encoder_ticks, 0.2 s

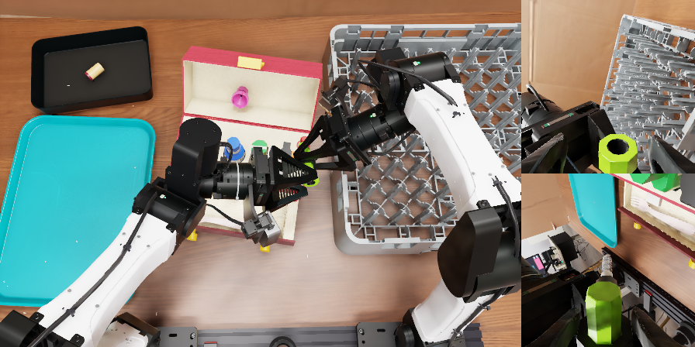R joints 11 107 94 -88 -59 3, 291 -48 236, -23 83 -51, -13 -54 -83, 28. L joints -26 77 46 7 59 101, 243 -41 257, 2 -98 -20, -22 20 -96, 48. Camera 32 36 907, 33 -1 -94, -2 -100 1
2169,3269,3113,1046,1372,2081,28,1749,2929,2569,2125,2719,3193,48

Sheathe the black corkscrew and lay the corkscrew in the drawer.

2169,3269,3113,1046,1372,2081,23,1738,2949,2573,2145,2687,3179,49
